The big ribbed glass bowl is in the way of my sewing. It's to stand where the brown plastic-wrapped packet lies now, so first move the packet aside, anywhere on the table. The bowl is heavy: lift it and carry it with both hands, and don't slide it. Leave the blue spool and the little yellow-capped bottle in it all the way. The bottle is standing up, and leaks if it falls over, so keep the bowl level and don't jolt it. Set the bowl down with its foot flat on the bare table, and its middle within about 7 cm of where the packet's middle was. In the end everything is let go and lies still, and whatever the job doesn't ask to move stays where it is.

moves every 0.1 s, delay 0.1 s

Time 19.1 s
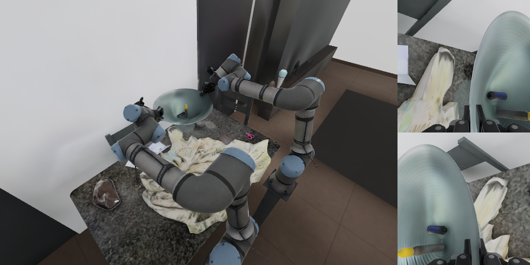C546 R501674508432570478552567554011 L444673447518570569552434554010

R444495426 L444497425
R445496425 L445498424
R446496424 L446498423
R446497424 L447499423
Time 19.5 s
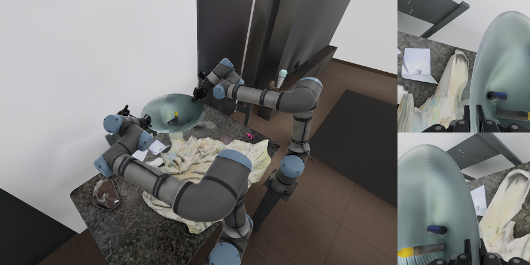C546 R488673490432570478552567554011 L430672430518570569552434554010

R447497423 L448499422
R448497422 L449499421
R449496421 L450498420
R450496420 L450498419
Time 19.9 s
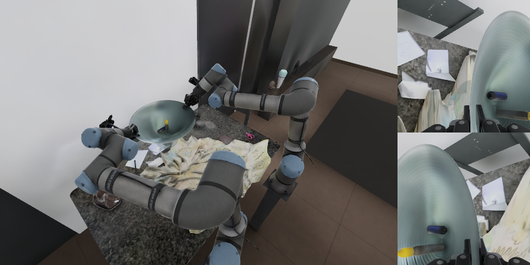C546 R475673471433571478552566554011 L418672411518570569551434554010

R451496420 L451498418
R451496419 L452498418
R452497418 L453499417
R453498417 L454500416
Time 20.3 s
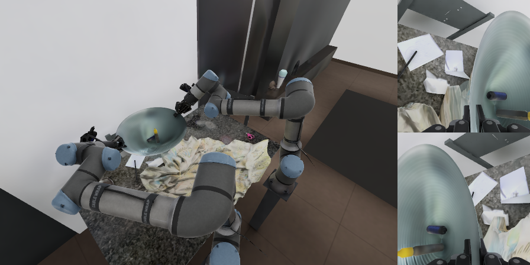C546 R463673452433570478552566554011 L406672391518570569552434554010

R453498416 L454501415
R454498415 L455501414
R455498415 L456500414
R456498414 L457501413
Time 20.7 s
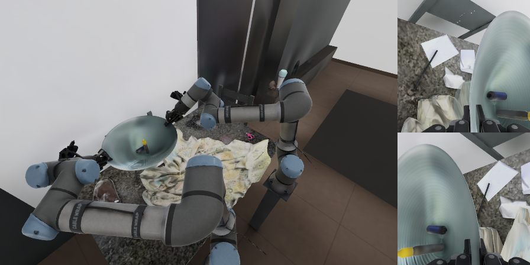C546 R452673431433570478552566554011 L395672371518570569552434554010

R457501413 L458503412
R457504412 L458506411
R458509411 L459512410
R459515410 L460517409
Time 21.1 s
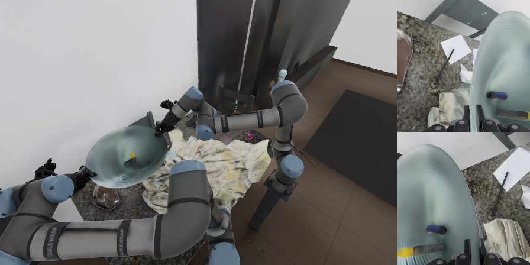C546 R442673411433570478552566554011 L385672350518570569552434554010

R461522411 L462525410
R462528412 L464531411
R466535418 L467537416
R468539423 L470542421
